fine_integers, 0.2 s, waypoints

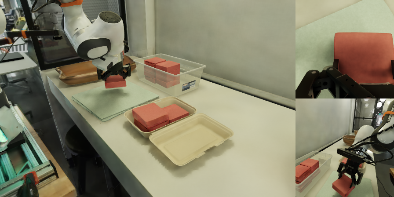R 472 67 71, 24 47 -85, 88 -48 -2, 78. Camera 25 -689 409, 58 68 -45, 75 -66 -5
47170,6700,7104,-23780,-14082,-6650,7778

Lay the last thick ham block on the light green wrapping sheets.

45448,5687,5733,-23826,-14211,-6769,3751
